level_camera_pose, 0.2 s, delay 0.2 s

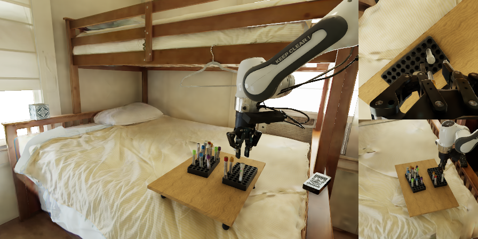R 247 281 684, 1 100 0, -96 1 -28, 34. Camera 617, 1 22 98, 100 -3 0
R562570421501600500404501472034

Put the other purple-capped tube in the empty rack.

R543567436503600495404502472034
